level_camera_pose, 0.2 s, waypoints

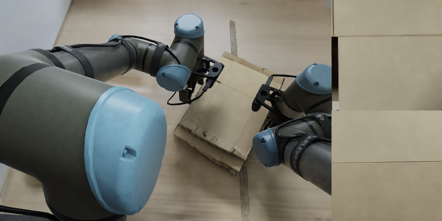R 322 762 297, -4 100 2, 53 0 85, 87. L 96 767 438, 15 99 -9, -52 0 -85, 88. Camera 796, -1 90 43, 100 1 0
R581690324496600502553500585087 L524692359515599491448500415088

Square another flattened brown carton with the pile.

R580690324495600503554500584088 L525692359514598490445500416088
